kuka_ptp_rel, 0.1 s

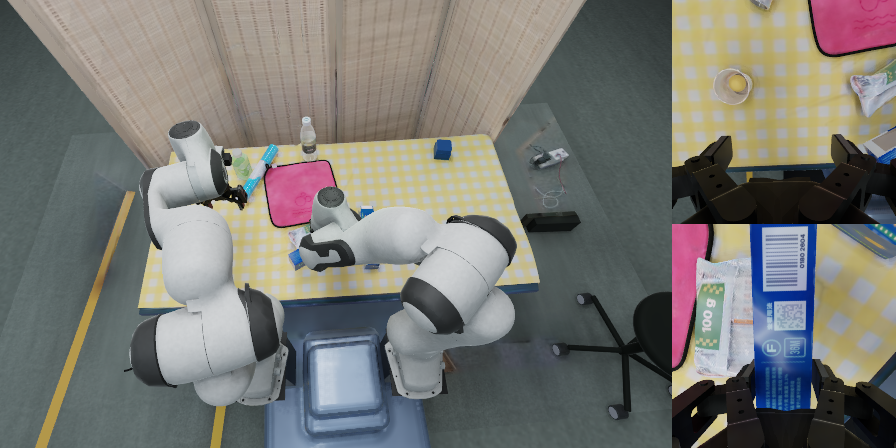R joints 13 -9 30 -156 15 154 43, 317 39 137, 7 11 -99, -84 -52 -12, 44. L joints 24 -32 -12 -146 -7 115 -29, 370 319 302, -1 -1 -100, 1 -100 1, 85. Camera -195 2 1211, 48 -1 -88, -3 -100 -1

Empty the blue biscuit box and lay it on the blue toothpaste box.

R: PTP_REL {A1 0.78, A2 -0.72, A3 -3.76, A4 -0.89, A5 2.79, A6 0.16, A7 -10.52}
R: GRIP(3.4)
L: PTP_REL {A1 -1.33, A2 -0.22, A3 -1.76, A4 -1.01, A5 -1.11, A6 0.96, A7 -2.12}
